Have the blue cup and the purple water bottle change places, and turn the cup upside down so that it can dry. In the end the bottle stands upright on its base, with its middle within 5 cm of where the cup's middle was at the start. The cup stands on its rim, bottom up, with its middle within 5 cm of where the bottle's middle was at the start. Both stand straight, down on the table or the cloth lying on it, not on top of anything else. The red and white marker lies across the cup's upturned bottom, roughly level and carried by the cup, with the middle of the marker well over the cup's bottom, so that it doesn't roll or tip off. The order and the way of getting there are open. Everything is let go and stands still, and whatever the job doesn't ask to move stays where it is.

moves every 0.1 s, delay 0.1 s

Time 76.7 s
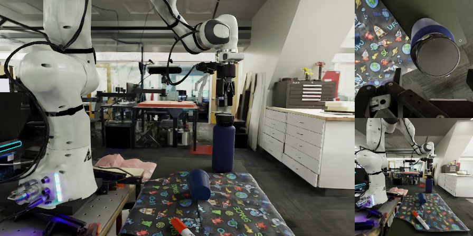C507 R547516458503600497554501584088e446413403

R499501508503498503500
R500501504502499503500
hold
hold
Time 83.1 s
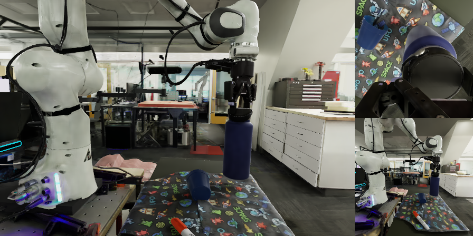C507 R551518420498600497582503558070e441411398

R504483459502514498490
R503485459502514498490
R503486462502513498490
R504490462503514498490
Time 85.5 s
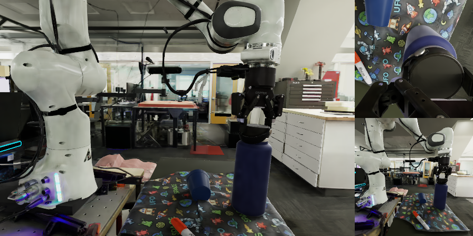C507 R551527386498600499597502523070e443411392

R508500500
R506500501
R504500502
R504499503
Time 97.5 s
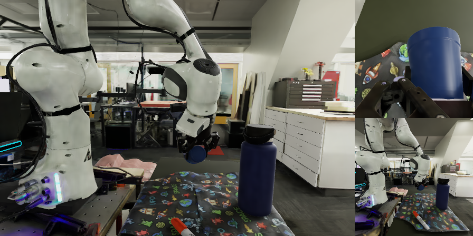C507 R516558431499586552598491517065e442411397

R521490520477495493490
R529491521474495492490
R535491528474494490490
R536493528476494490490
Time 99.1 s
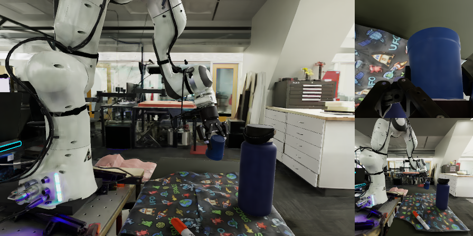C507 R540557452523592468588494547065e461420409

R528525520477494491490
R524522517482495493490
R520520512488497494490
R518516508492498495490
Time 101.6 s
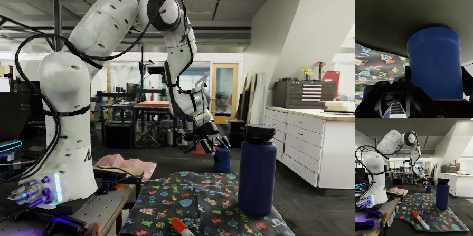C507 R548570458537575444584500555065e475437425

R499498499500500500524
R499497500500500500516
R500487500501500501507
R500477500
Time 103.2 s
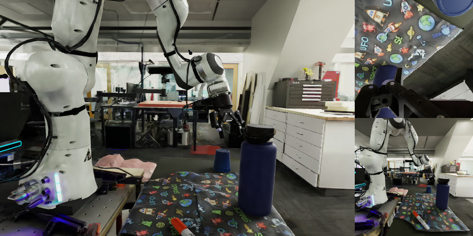C507 R551544440521591464585501553086e457417405

R469508459512498506475
R468507458512498505485
R467507458512498505495
R474503469509498503500
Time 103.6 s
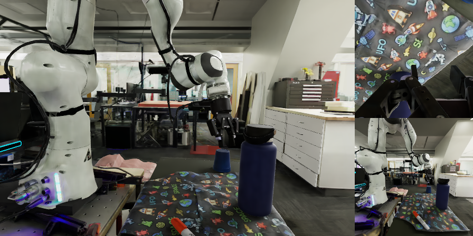C507 R544548429514595473585503553050e451414401

R474503469508498502500
R473503469509498502500
R470506464510499503500
R476503470508499502500
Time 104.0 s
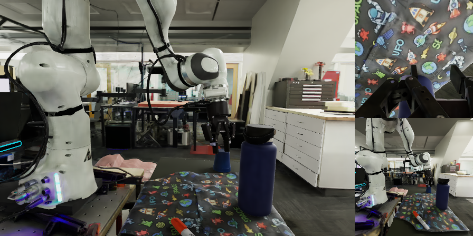C507 R536551419508598481584503554050e445412399

R476503468507499501500
R475503467507499501500
R472505463508499501500
R477503469507499500500
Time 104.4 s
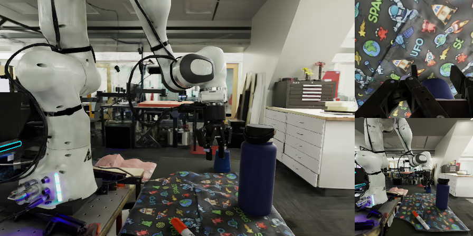C507 R529554410504599488584504554050e441411397

R477503467507499500500
R476503466507499500500
R473504461507499500500
R479502468505499499500
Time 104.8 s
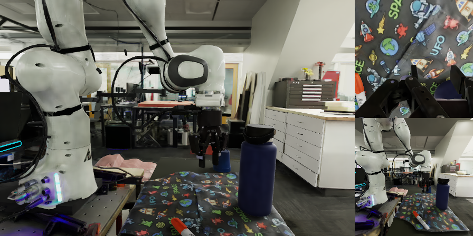C507 R523556402500600493584503554050e438410396

R479502466505499499500
R479503465505499499500
R477504460506500500500
R482503468504500499500
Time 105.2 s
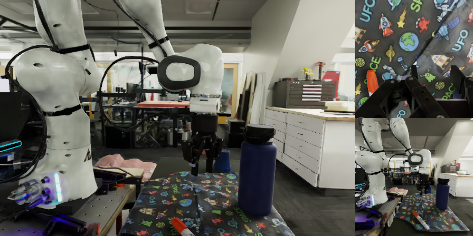C507 R516559390497600498584503555050e436410394

R484503466504500499500
R485504464504500499500
R484505460505500499500
R487508454505500499500
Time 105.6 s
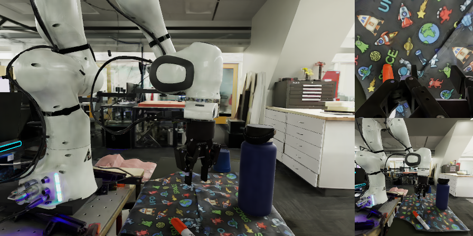C507 R511560380495600502584503555050e436410392

R489510453505500500500
R493512455505500500500
R497510466504500500500
R500509471503499500500
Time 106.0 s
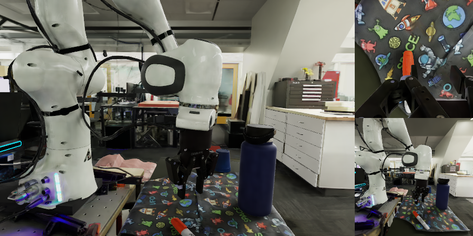C507 R507563368494600506584502554050e437410389

R501508475
R501507477
R501506478502500499500
R501505480
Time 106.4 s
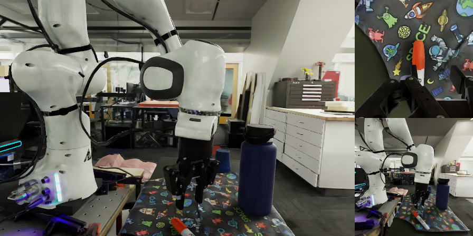C507 R506565361492599507583502555050e441411386

R501504483
R501504485502500499500
R501504485
R501503485
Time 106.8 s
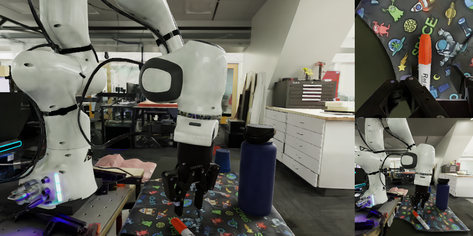C507 R505566358492599508583502555050e442412385

R501503486
R502502489
R502501492
R503501494
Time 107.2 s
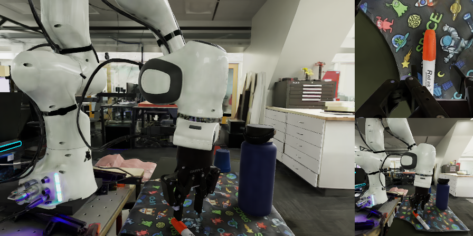C507 R505567355492599508583503555050e444412384

R502500494
R502500495
R502500495
R502500495
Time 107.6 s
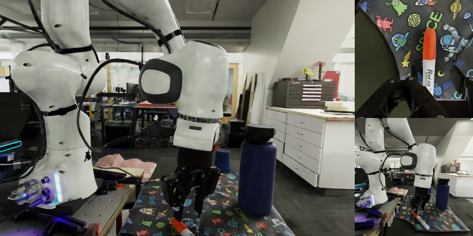C507 R505567355492599508583502555050e444412384

R502500497
R502501499
hold
R501501502
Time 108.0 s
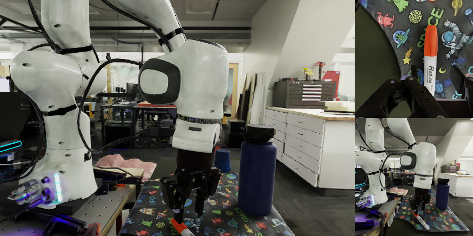C507 R505567353493599509583501555050e444412383

hold
hold
hold
hold
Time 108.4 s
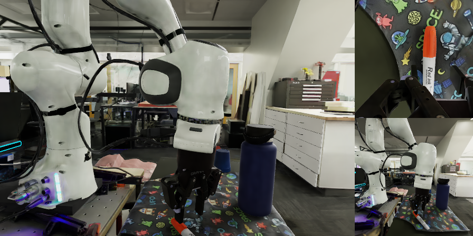C507 R506567354493599509583501555050e445412383

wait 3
R501506497501501500500
R502512493
R501519494
R501522496
R501522499
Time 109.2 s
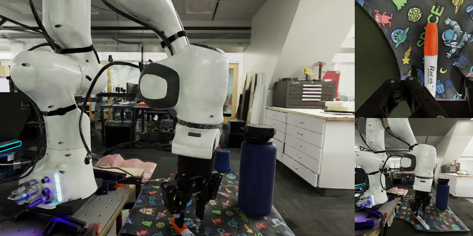C507 R506569353494599510584500554050e446413382

R502516500
R502513500
R502510499
R502509499
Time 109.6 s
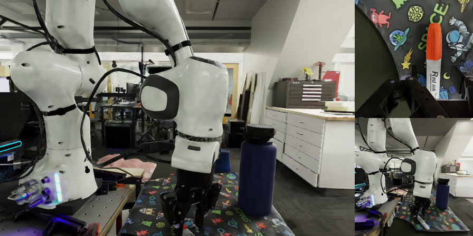C507 R505575353493599510584500554050e452415380

R501510499
R501510500
R501510500
R501507500
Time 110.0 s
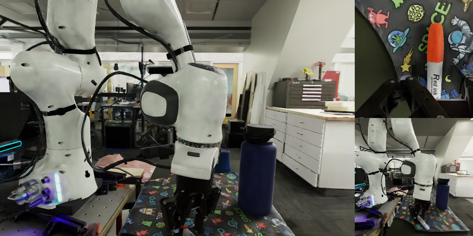C507 R505578353493599510584500554050e455417379

R502504499
R502502499
R502500498
R502500499
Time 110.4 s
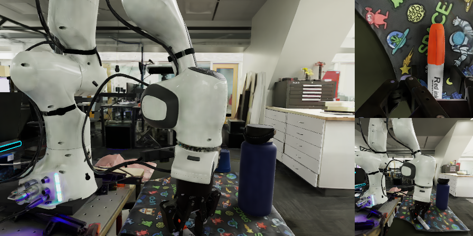C507 R505579353493599510584500554050e456417378

hold
hold
hold
hold
hold
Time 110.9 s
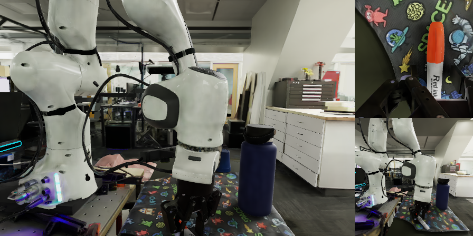C507 R506579353493599510584500555050e456418378

hold
R500499500500500500460
R500499500500500500460
R499498500500500500460
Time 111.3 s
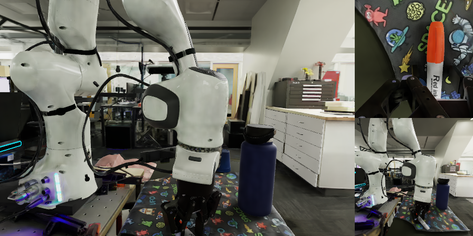C507 R506579353493599510584500555047e456418378

R499498500500500500463
R499498500500500500473
R499497500500500500479
R499489506500500500479
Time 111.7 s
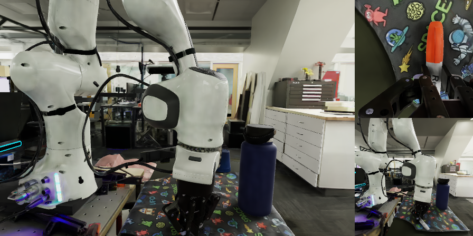C507 R506579353493599510584500555021e456418378

R499481511500500500479
R502471529500499500490
R502463547500498501490
R502462556499497501490
R501463557499497501490
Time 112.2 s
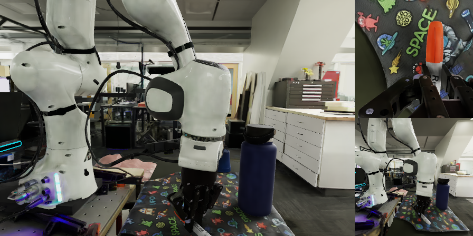C507 R509574359494599511583499556021e452415382

R498467553498497501490
R498471549498497502490
R499474546498497502490
R500475546498497502490
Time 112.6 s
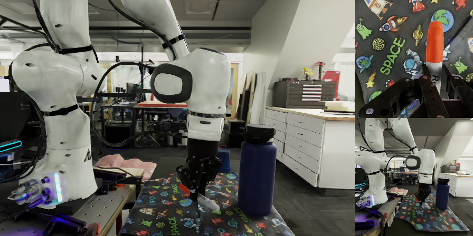C507 R512566375494599511580498560021e444412388

R498482532498498502490
R499483532498498502490
R501483534498498502490
R505482540498497502490
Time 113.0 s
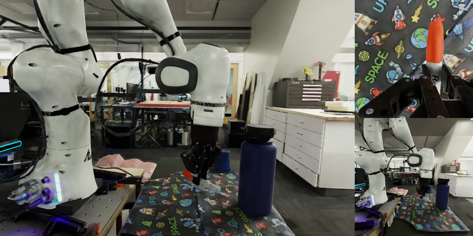C507 R514561386493599511577498564021e439410392

R504484533498498502490
R506484534498497501490
R508484535498497501490
R510483541498496502490
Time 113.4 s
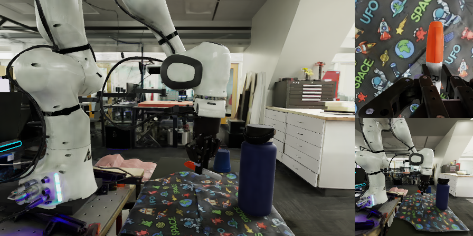C507 R517558396493599510574498567021e437410394

R507485532498498502490
R509486534498497502490
R510487534498497502490
R513486540498496502490
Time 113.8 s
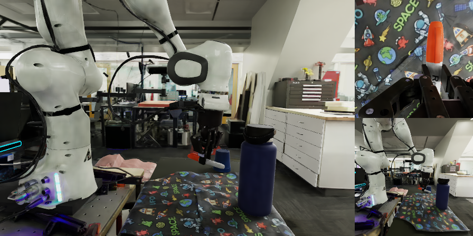C507 R521554407493599510570498571021e437410396

R509490531498497502490
R511492533498496503490
R513494534497496503490
R516493539497495503490
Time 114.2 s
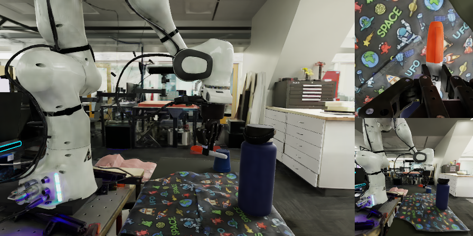C507 R524550417493599510566497575021e438410398

R513496530497496503490
R514496531497496503490
R516497532497495502490
R519496538497494502490
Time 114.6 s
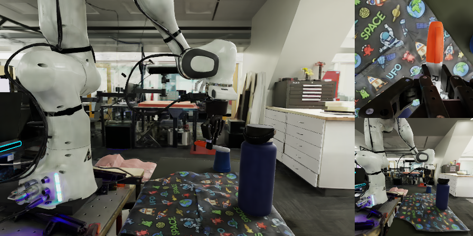C507 R529548428492599510561497579021e442411399

R514498530497496502490
R515499531497495503490
R517500532496494503490
R520500537496493502490
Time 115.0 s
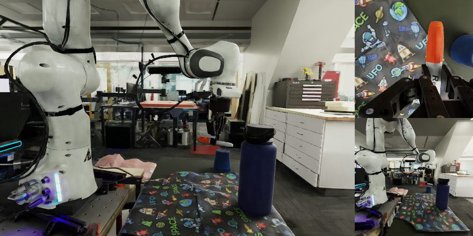C507 R533547437492599510556496583021e446412400

R516501529496496502490
R517504530496495502490
R519506531496494502490
R521507534496494502490
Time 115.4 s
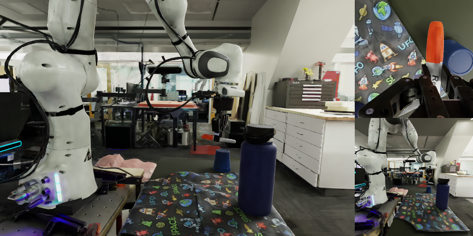C507 R538546448491599509549497587021e454415401

R520513533496494502490
R518518528496494502490
R516520522496495502490
R512518515496496501490
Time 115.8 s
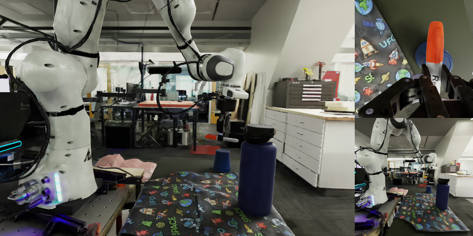C507 R544549458490599508541497591021e462419403

R508517509496498501490
R505516504495499501490
R503515501495500500490
R502514500495500500490
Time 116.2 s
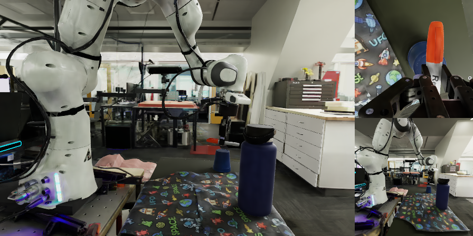C507 R546553461488599508538497592021e467423404

R502513499496500499490
R503513499496501499490
R504513500496501499490
R504511500496501498490
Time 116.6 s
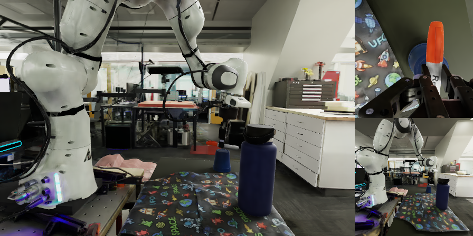C507 R545556461487599507537498593021e469424404

R505509500496501498490
R504507499496501498490
R504505499496501498490
R504504499496501498490
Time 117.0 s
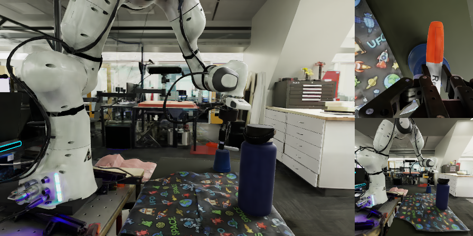C507 R545558461487599507537498593021e471425404

R504504499496501498490
R503503499497502498490
R502503500
R502502499
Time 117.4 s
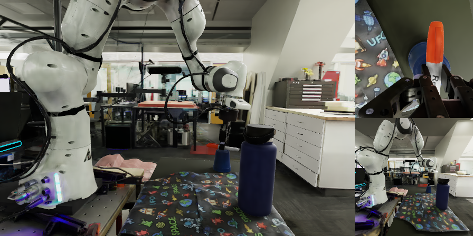C507 R546559461488599505537500593021e471426405

hold
hold
hold
hold
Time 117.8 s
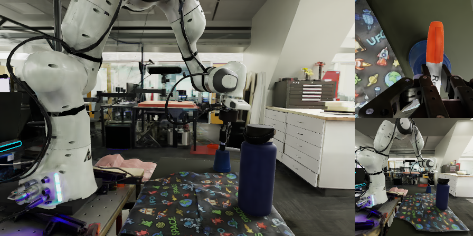C507 R546559461489599504538500593021e471426405

hold
hold
R499499500500499500540
R499498500500499500540
R499498500500499500540
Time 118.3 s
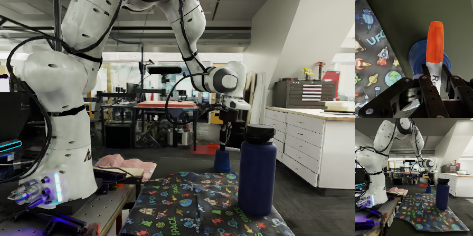C507 R547559461489599504538500593026e471426405

R499497500500499500540
R499480500500499500540
R499462500500499500539
R497440500500499501530
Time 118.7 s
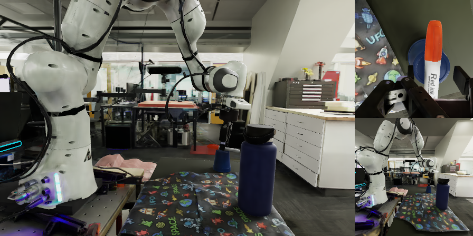C507 R548558461490599504538500592063e470425405

R493423498500499502520
R490437498500500502511
R488458497
R486481497501499503500
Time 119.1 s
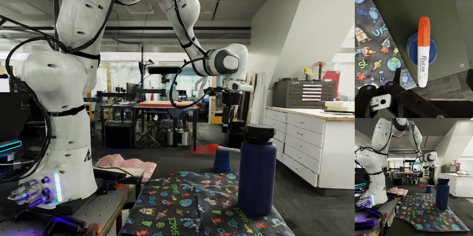C507 R550542462492600503538500592088e464421404

R486495497502499505500
R487500497502499505500
R490500497502499504500
R494499498
